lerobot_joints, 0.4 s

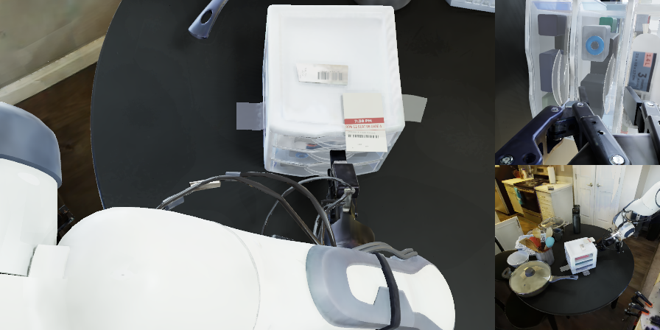R joints -34 39 4 -112 78 107 -61, 597 -80 96, 45 83 -31, 14 28 95, 40. Camera 344 -279 916, 16 30 -94, 88 -48 0
{"j1.pos": -34.2, "j2.pos": 39.5, "j3.pos": 4.3, "j4.pos": -112.4, "j5.pos": 78.0, "j6.pos": 107.3, "j7.pos": -60.8, "grip.pos": 45}

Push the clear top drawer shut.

{"j1.pos": -33.5, "j2.pos": 37.7, "j3.pos": 4.4, "j4.pos": -114.3, "j5.pos": 78.3, "j6.pos": 109.3, "j7.pos": -59.7, "grip.pos": 45}
